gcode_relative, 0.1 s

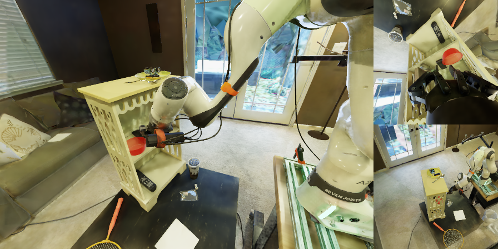R 678 77 532, 57 -27 -77, 64 74 21, 37. Camera 295 474 902, 39 -76 -52, -90 -44 -4

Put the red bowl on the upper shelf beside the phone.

G91 G1 X0.0 Y0.0 Z0.0 A0.0 B0.0 C0.0 S36.5
